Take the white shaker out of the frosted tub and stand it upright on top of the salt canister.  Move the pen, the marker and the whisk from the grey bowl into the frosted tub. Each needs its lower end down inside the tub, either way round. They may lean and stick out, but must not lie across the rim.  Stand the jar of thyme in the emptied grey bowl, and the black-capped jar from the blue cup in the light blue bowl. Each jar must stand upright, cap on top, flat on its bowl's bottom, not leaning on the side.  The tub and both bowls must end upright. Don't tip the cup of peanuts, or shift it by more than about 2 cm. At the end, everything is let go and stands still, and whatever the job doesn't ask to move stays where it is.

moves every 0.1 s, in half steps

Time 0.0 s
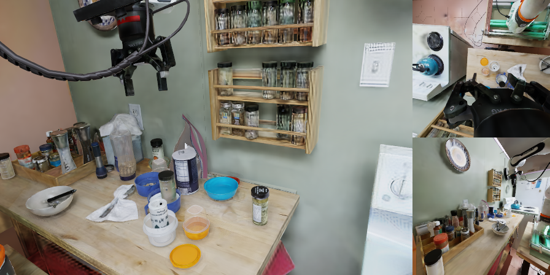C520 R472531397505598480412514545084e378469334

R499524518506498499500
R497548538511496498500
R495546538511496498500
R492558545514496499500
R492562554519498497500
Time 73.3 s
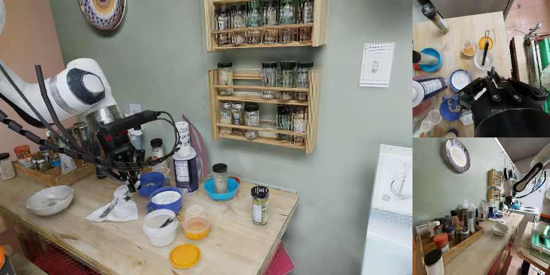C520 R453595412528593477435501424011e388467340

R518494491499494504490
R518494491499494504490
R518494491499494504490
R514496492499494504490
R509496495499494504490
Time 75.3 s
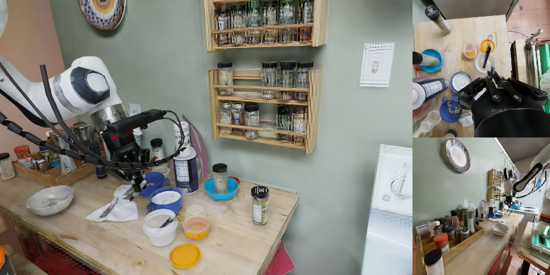C520 R456594411528594478438500422011e388467339

hold
hold
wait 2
R522502481490500488490
R540504467482500476490
R559512454474498465490
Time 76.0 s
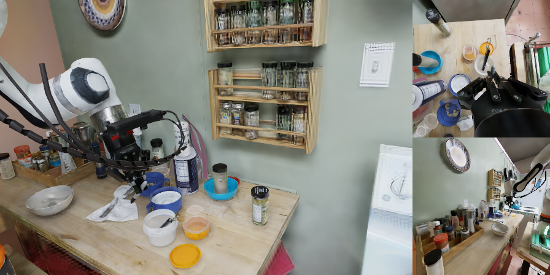C520 R458594408532591475439499421011e388467340

R568520449469500458490
R560548458472500463490
R552574469477502468490
R538568482483502479490
R525574496490502486490
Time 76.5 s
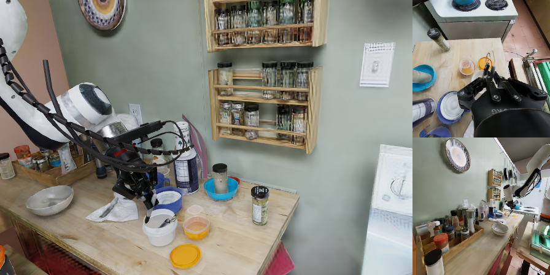C520 R466601399547579462439498421011e392466350

R519574509497500491490
R518566515501500494490
R517562517
R515552517
R515544517
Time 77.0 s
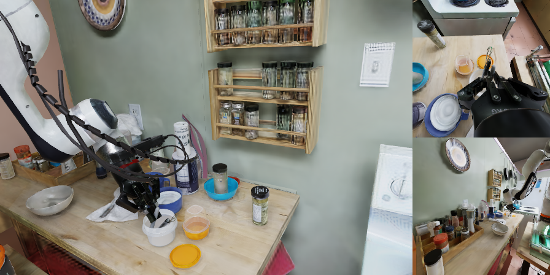C520 R466610399548578460438497421011e397467360

R513534517
R514524515
R512518514503498496514
R512514514505498495513
R512514514505498495513
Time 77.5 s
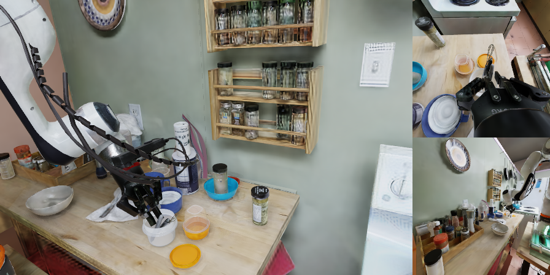C520 R467612400549578460439498421022e399468363

R510514514
R508514510
R505510507
R496478509
R488444512
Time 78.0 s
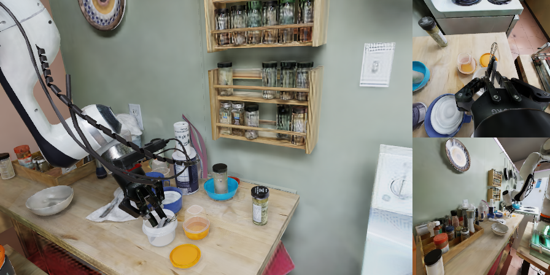C520 R468613402550578462439500421024e399468364

R495402519506508503500
R502368521509514506500
R531380518514522511540
R550406513518526513540
R557442502518526515540
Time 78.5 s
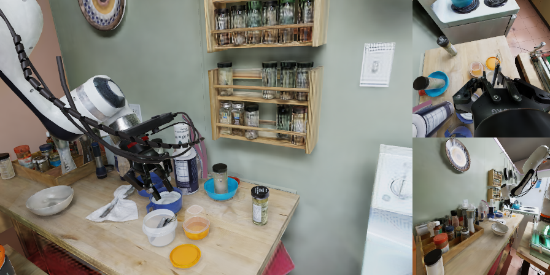C520 R474596408545582464430507429041e395467356

R567470498517528517540
R575488503519530518533
R561498509517524517523
R569504514521526518514
R574506517523530518505
